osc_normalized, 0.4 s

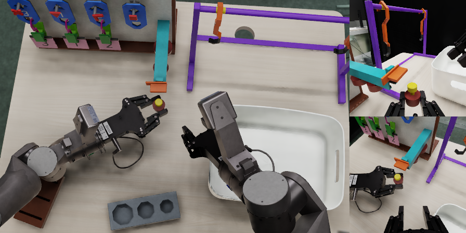R 347 -18 155, 61 43 -67, 52 -85 -8, 34. L 404 63 95, 51 -86 -1, -86 -51 0, 26. Camera 124 9 975, 28 2 -96, 7 -100 0

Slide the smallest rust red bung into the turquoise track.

[0.000, 0.000, 0.000, 0.000, 0.000, 0.000, 0.00, 0.076, 0.003, 0.004, -0.031, -0.013, -0.003, 0.58]
